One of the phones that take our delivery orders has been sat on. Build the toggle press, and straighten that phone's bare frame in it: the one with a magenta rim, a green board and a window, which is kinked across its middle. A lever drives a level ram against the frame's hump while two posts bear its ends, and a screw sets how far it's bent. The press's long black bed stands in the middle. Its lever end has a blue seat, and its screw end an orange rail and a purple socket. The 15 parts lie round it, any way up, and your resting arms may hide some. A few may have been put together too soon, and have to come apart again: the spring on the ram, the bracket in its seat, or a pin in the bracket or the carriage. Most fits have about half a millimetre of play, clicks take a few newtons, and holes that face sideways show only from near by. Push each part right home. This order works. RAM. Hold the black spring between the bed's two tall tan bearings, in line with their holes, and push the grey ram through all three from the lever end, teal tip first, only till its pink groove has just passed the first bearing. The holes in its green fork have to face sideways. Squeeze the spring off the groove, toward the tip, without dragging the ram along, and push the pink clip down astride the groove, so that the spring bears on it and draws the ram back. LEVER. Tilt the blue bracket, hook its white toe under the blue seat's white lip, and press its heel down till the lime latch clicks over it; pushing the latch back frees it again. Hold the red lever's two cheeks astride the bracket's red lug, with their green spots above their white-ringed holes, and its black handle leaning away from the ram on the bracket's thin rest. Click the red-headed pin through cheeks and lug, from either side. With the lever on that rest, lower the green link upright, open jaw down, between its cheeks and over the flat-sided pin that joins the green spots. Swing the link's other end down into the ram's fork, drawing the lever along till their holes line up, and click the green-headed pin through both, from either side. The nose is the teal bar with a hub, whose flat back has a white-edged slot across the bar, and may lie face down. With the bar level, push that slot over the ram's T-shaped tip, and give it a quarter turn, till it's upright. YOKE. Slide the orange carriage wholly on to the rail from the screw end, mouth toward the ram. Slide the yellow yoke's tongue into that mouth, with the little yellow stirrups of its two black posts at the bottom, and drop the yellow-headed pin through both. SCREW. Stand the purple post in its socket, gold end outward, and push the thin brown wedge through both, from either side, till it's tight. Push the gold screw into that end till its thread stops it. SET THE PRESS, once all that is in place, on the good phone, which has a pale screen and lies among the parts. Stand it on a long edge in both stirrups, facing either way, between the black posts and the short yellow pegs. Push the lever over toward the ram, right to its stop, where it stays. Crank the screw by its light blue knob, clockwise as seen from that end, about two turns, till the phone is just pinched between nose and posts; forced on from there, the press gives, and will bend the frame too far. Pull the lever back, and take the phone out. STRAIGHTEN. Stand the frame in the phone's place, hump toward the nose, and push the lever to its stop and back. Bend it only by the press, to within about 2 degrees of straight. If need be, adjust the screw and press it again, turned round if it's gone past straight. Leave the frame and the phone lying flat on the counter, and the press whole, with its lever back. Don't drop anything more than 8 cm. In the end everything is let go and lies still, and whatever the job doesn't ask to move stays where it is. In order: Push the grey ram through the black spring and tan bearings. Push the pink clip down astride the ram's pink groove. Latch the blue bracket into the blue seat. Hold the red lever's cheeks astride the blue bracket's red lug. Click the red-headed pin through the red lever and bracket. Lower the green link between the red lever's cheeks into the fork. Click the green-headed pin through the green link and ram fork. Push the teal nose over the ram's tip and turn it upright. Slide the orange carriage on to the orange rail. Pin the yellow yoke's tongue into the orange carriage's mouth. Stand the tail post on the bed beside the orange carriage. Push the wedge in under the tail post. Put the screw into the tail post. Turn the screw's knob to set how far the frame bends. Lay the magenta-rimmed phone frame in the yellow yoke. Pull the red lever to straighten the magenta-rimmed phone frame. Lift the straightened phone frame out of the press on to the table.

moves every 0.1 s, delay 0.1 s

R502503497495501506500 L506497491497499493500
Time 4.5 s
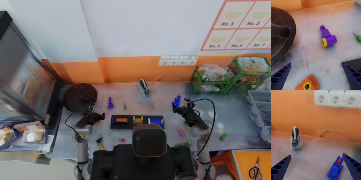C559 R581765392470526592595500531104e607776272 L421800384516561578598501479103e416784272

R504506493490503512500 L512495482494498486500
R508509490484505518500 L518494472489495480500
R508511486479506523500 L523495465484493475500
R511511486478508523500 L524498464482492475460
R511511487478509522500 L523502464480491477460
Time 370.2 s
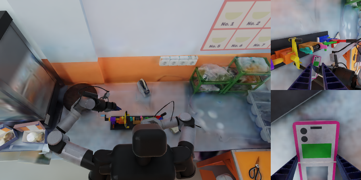C559 R518829330502600504589500454074e581750340 L470770374570568520571430491021e390722305

R500505499
R500504499
R500503499
R500502499
hold
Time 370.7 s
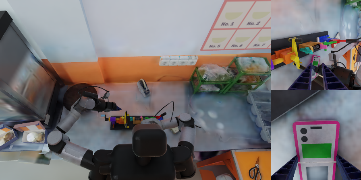C559 R518831330502600504589500455074e581751340 L470770374570568520571430491021e390722305

R500500500
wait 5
R500500500500500500514
R500500500500500500509
R500500499500500500507
hold
hold
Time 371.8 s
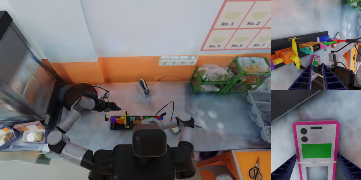C559 R518831330502600504589500455083e581751340 L470770374570568520571430491021e390722305

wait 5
R500490500
R500480500
R499475503
R500475502
R500485502
R499495502
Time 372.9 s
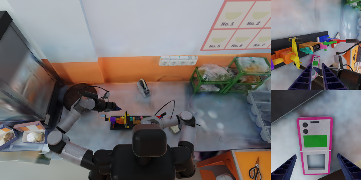C559 R518822329502600503589500455083e581747341 L470770374570568520571430491021e390722305

hold
hold
hold
hold
hold
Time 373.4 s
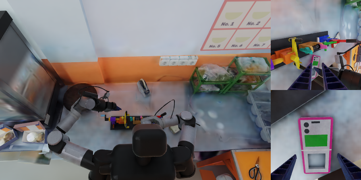C559 R518821330502600504589500455083e581746342 L470770374570568520571430491021e390722305

hold
hold
hold
hold
hold
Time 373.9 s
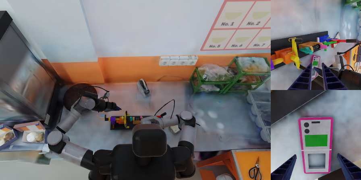C559 R518821330502600504589500455083e581746342 L470770374570568520571430491021e390722305

hold
hold
hold
hold
hold
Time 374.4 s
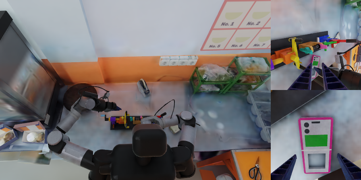C559 R518821330502600504589500455083e581746342 L470770374570568520571430491021e390722305

done
